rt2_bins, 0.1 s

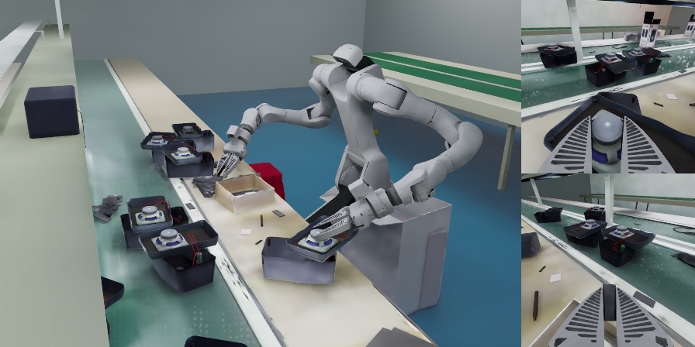R 443 -230 144, 62 59 -52, 68 -73 0, 18. L 313 414 155, 79 -35 -50, -40 -91 0, 51. Camera 978 1680 869, -33 -88 -34, -94 35 0

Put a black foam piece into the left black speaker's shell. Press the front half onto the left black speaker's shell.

0 126 140 130 128 128 134 255 125 128 126 128 128 122 232
